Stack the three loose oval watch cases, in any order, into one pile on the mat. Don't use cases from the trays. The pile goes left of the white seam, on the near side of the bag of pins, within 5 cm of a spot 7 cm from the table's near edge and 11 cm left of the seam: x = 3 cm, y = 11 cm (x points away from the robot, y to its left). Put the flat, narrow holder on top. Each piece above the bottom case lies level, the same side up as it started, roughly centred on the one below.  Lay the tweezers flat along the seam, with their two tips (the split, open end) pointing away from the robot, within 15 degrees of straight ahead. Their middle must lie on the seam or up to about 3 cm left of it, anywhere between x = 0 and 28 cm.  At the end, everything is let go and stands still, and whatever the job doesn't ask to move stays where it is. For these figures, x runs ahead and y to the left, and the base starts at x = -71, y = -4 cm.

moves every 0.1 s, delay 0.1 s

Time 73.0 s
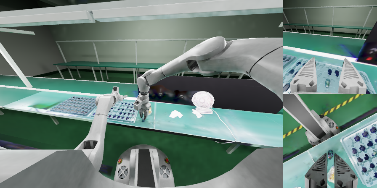C529 R502631377500600500423500563030e564512328 L443613439499547588600499502120e435589284 E500530

R501467501
R500453503
R501446507
R503446508
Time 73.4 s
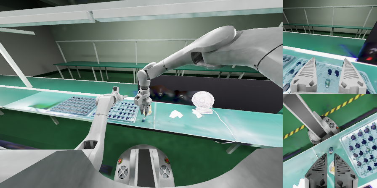C529 R504617378501600500423501563030e566506327 L443613439499547588600499502120e435589284 E500530

R500466505
R497486503
R497496499
R497497498
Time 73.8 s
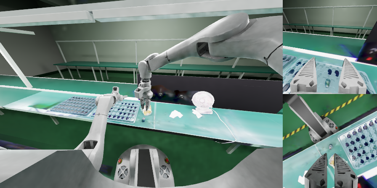C529 R505609380501600501423500563030e567501326 L443613439499547588600499502120e435589284 E500530

R496497498
R496497498
R498498499
hold
hold
